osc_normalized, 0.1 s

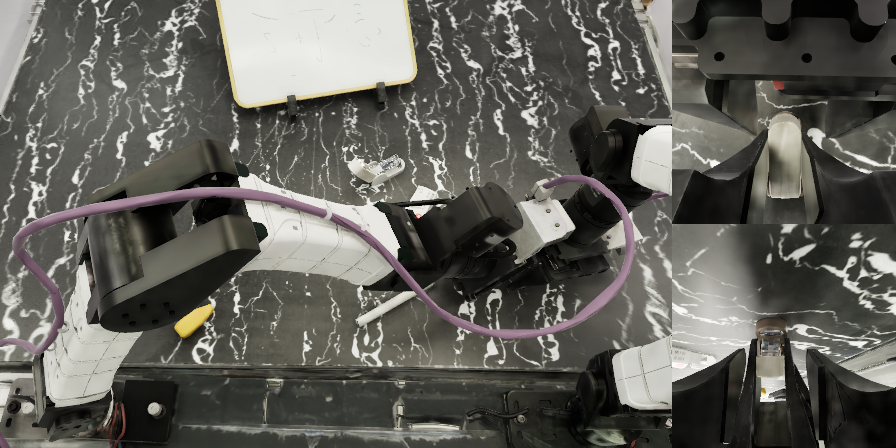R 192 -228 35, -9 24 -97, -94 -33 1, 49. L 190 -203 28, 28 -72 -64, -94 -35 -1, 22. Camera -108 7 707, 47 0 -88, 2 -100 1

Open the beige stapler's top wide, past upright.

[-0.001, 0.001, -0.021, 0.000, -0.004, 0.000, -0.12, 0.000, 0.000, 0.000, 0.000, 0.000, 0.000, 0.63]
